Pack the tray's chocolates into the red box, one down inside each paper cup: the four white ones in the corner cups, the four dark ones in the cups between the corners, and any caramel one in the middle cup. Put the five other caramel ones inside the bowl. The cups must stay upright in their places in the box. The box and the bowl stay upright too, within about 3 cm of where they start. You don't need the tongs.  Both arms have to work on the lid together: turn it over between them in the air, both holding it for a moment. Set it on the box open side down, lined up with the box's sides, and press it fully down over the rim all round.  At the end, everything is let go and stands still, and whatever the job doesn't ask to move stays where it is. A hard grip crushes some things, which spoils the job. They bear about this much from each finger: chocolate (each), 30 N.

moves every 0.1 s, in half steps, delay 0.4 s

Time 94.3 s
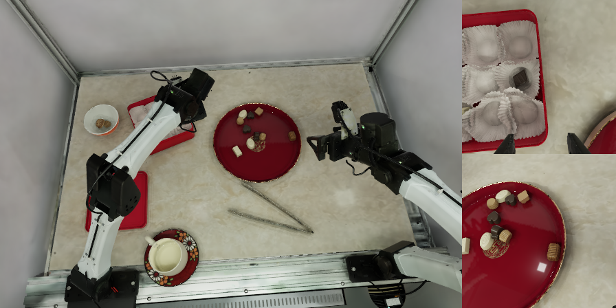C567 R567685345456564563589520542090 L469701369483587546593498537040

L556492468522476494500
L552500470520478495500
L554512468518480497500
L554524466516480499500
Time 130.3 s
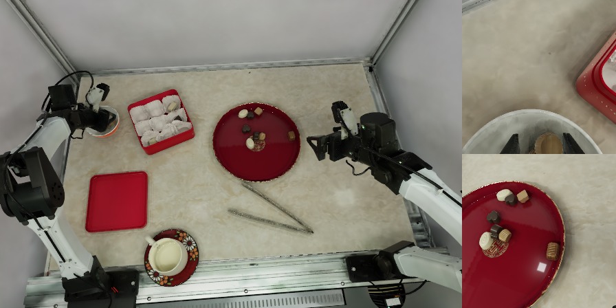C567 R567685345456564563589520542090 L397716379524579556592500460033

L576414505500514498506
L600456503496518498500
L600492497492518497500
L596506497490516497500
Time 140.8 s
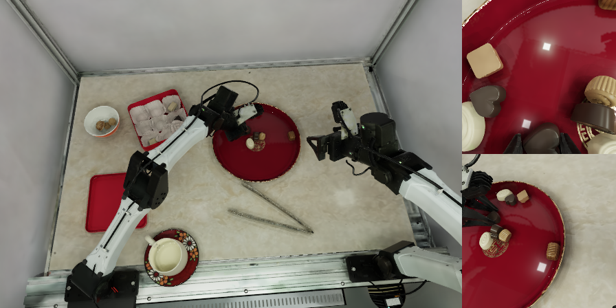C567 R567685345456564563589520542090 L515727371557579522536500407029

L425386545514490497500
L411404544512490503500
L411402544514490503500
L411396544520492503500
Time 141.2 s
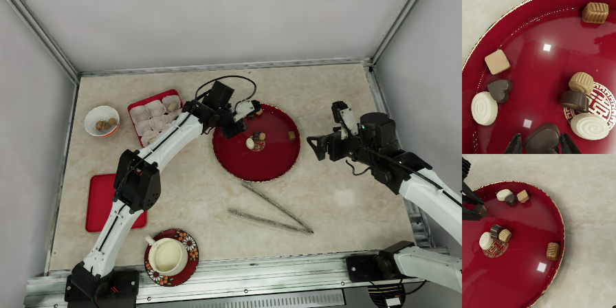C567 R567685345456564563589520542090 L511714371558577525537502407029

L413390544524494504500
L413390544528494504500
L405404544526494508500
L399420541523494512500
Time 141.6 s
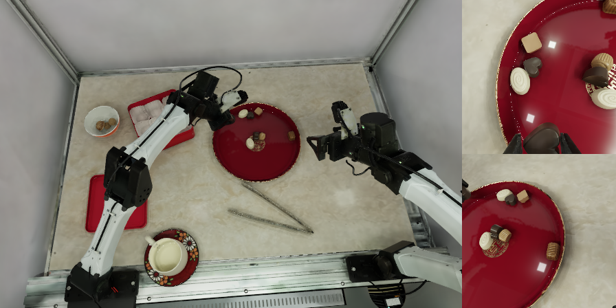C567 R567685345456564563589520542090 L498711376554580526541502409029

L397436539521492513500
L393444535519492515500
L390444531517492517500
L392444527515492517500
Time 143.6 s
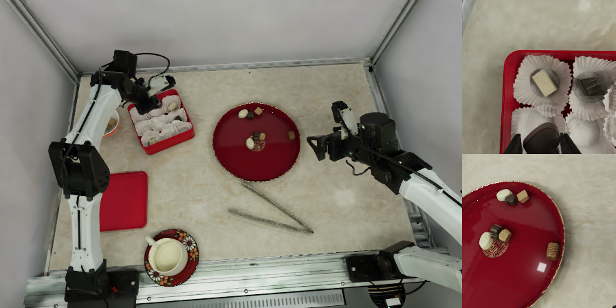C567 R567685345456564563589520542090 L438709388530589534549516414029

L481552511502494506500
L481544513504494506500
L483532519506494506500
L481526517506494506500
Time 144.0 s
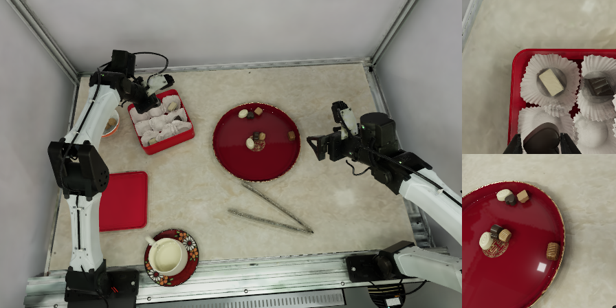C567 R567685345456564563589520542090 L438712389530589535549517414029

L481526513506494506500
L481528507504494506500
L482526505504494506500
L481518509506494506500
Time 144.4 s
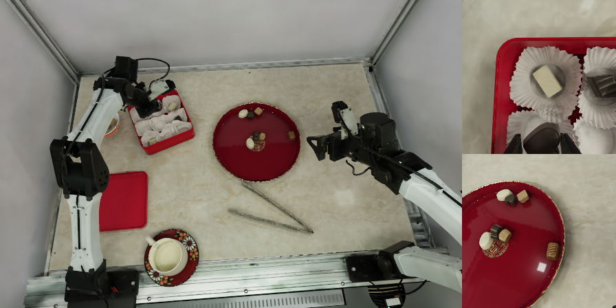C567 R567685345456564563589520542090 L438716389529589535549518414029

L483512511506496504500
L483506511508496505500
L483500513508496505500
L483498511506496504500
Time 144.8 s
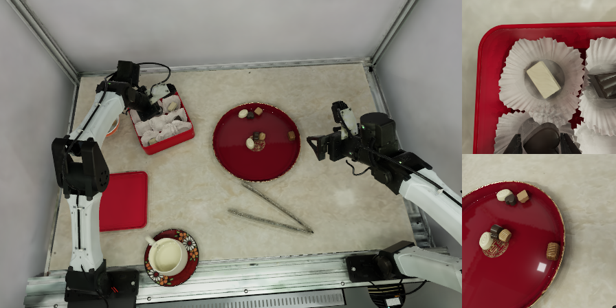C567 R567685345456564563589520542090 L437721388529590534549517414029

L483490513506494504514
L483490513506494504508
L483490513506496504504
L483490511506496504500
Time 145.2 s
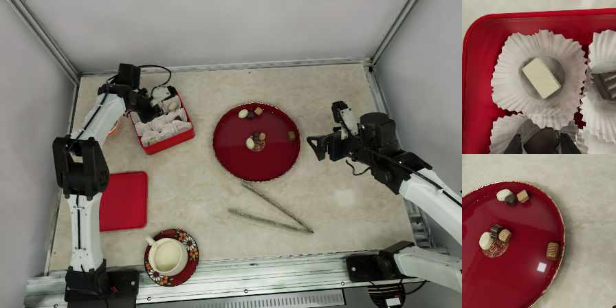C567 R567685345456564563589520542090 L437723387529590534549517414029

L485490509506496504500
L487492507504496502500
L492492503
L496494500
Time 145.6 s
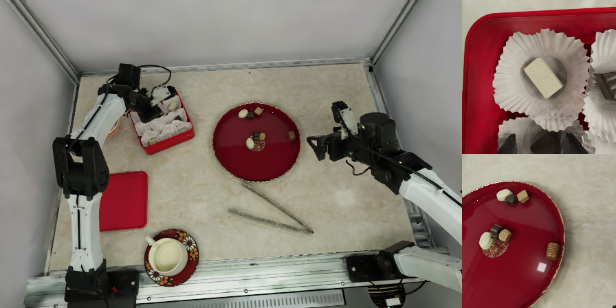C567 R567685345456564563589520542090 L437723388528589535549518415037

L500494498
L502494498
L502494498
L502492498
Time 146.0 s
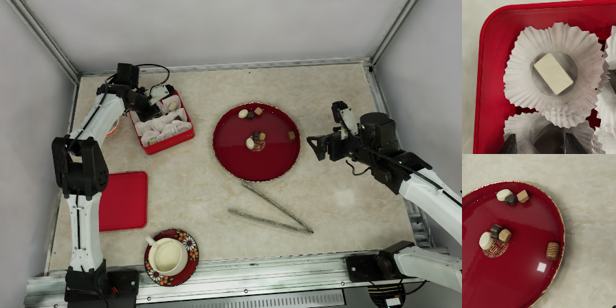C567 R567685345456564563589520542090 L435723389526589537550520416037

L502492498
L502492500
L502490500
L502490502
L502490502
L502494500
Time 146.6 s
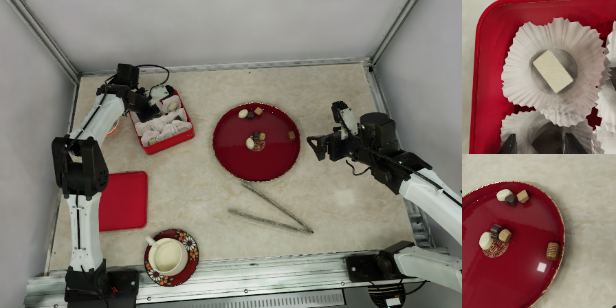C567 R567685345456564563589520542090 L435723389526590536550520416037

hold
hold
hold
R487514513498504500460 L502486504
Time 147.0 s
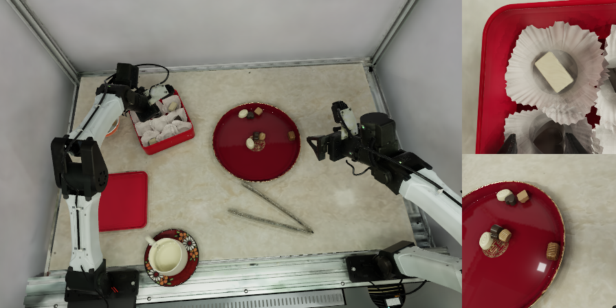C567 R567685345456564563589520542090 L435722389526589537550520416037

R476528528496508500460 L502470506
R459540547494516500469 L501442508
R448542561494524502494 L501422508
R458516557500524504500 L502440500
R460498561502530506500 L501444490498500500500
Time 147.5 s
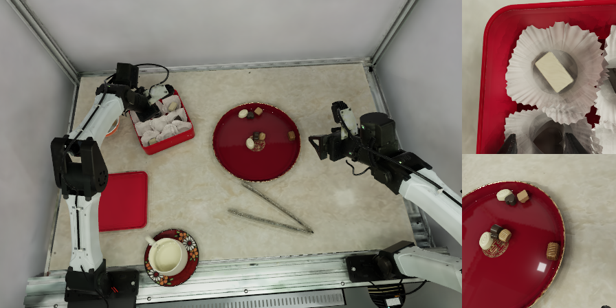C567 R566686346456565562589520542052 L435721389526589537550520416037

R464492564502536506500 L499446482498500500500
R464492562500534504500 L499440484502500498500
R460504557496538504500 L493422481508498499500
R464510554492542501500 L490416475512498497500
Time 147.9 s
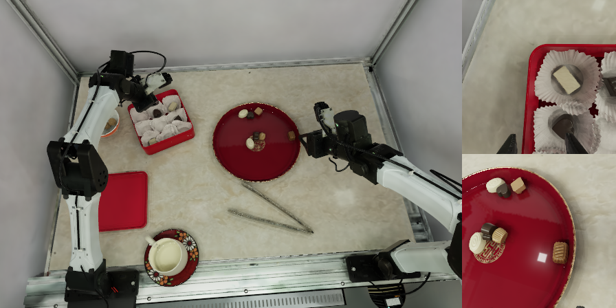C567 R559695351462570560592521534047 L435709392526588540550523417037

R462512554488546501500 L483436461508494497500
R465516548486546499500 L477462456504492496500
R471518540486544497500 L477486460500490496500
R480522535484544495500 L478502466500488496500
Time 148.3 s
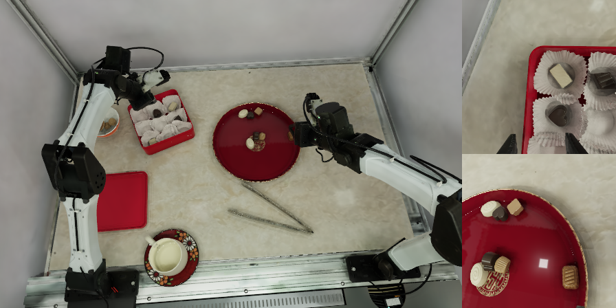C567 R552695360469570564595523520047 L435699388527587542550525417037

R482522531486540495500 L478508464500484494500
R484522527486540495500 L478506464503482492500
R487524521486536493500 L476500464505478492500
R485524519486534493500 L476494468507476492500
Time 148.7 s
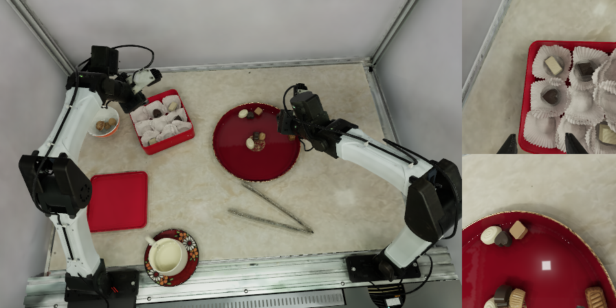C567 R543697368479573565597525502047 L432692380526586544554525420037

R485526517486532493500 L474498466507472490500
R487530517487530491500 L473502462505470490500
R487534515489526491500 L469506458505466490500
R487538515489524489500 L469504456505464490500
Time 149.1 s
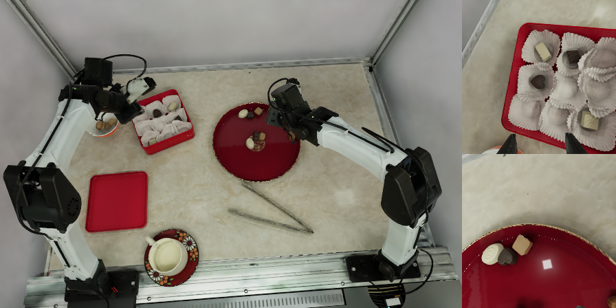C567 R538699373488577563596526487047 L429692371525586545562521424037

R483546515491520489500 L467502450505462488500
R479552519491518489500 L468498446505458488500
R479558517493514489500 L464494439505456488500
R479560517493512489500 L464492435503454486500
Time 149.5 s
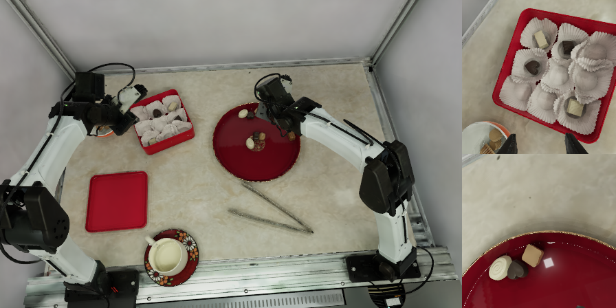C567 R532702378494579560594525476047 L426692361523584549573519434037

R491546507495508490500 L471498458503464490500
R502524500497508490500 L471500456501464490500
R513510493499506490500 L471506452501462490500
R510498495501506492500 L475514456497468492500
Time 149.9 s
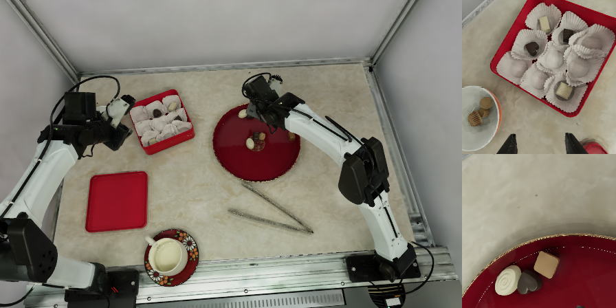C567 R526709382497581558593524471047 L422689349518582554585515449037

R510498497500504494500 L473506448499466492500
R508498497500504494500 L472500446499464490500
R506498496500504494500 L475516450495468492500
R506498498 L474514442493466491500
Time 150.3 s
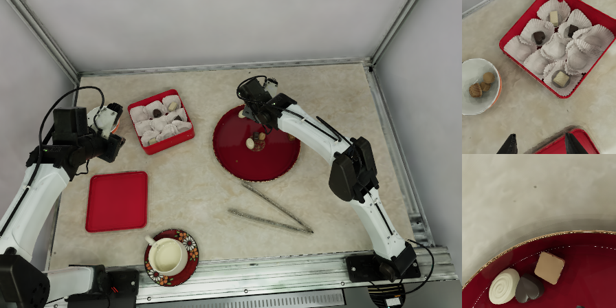C567 R525713383499582557593522469047 L419687339514580558593511464037

R502502498 L474512436491464491500
R504510498 L478522444488470493500
R504512498 L476518436488472493500
R502510498 L478518440488474495500
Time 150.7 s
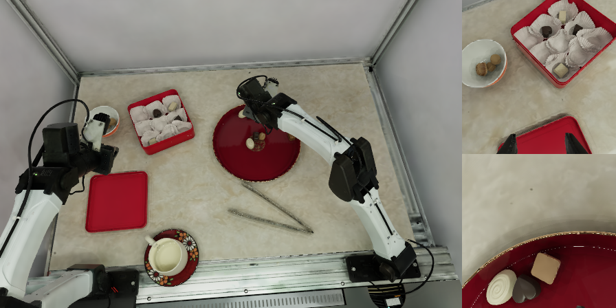C567 R526711383501582558592521468047 L417682331510576564597506477037

R502506500 L478522440486476495500
L480520444486480497500
L481520455486486499500
L483524463484488501500
